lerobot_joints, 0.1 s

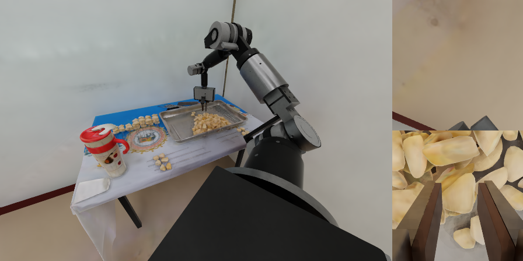R joints 33 65 -98 -57 -11 -62 54, 571 -824 98, -1 -6 -100, 96 27 -3, 18. L joints -12 52 -54 -99 -124 146 5, 415 539 304, -2 -1 -100, -100 0 2, 74. Torso joints 474. Base. Head -55 36. Camera 105 -46 556, 46 -67 -59, -82 -57 0
{"right_j1.pos": 33.3, "right_j2.pos": 65.0, "right_j3.pos": -98.3, "right_j4.pos": -57.3, "right_j5.pos": -10.8, "right_j6.pos": -62.3, "right_j7.pos": 53.8, "right_grip.pos": 24, "left_j1.pos": -11.8, "left_j2.pos": 51.6, "left_j3.pos": -54.1, "left_j4.pos": -98.8, "left_j5.pos": -124.1, "left_j6.pos": 145.7, "left_j7.pos": 5.1, "left_grip.pos": 100, "t1.pos": 474.1, "forward.pos": 0.0, "left.pos": 0.0, "turn_left.pos": 0.0, "pan.pos": -55.0, "tilt.pos": 35.6}

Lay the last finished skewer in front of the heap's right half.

{"right_j1.pos": 26.6, "right_j2.pos": 65.1, "right_j3.pos": -94.0, "right_j4.pos": -47.8, "right_j5.pos": -10.1, "right_j6.pos": -65.8, "right_j7.pos": 47.3, "right_grip.pos": 24, "left_j1.pos": -11.8, "left_j2.pos": 51.6, "left_j3.pos": -54.1, "left_j4.pos": -98.8, "left_j5.pos": -124.1, "left_j6.pos": 145.7, "left_j7.pos": 5.1, "left_grip.pos": 100, "t1.pos": 474.1, "forward.pos": 0.0, "left.pos": 0.0, "turn_left.pos": 0.0, "pan.pos": -54.9, "tilt.pos": 35.5}
